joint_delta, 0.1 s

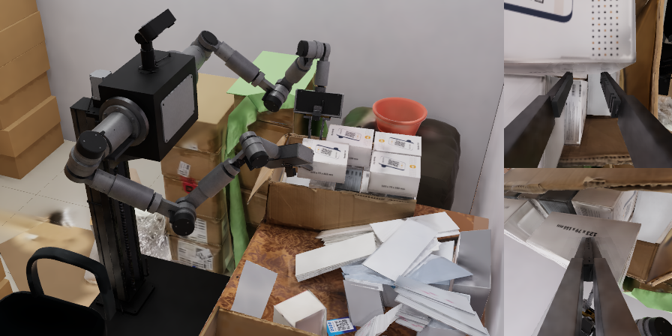R joints 149 -107 -107 -73 29 86 125, 499 81 245, 43 65 -63, -89 16 -44, 0. L joints -143 -84 114 -95 -54 122 30, 476 233 248, 4 -39 -92, -99 -15 1, 31. Camera 872 -1473 1331, -28 78 -56, 94 34 0

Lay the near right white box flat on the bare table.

R526482536497497526490500 L464495481506475514499499
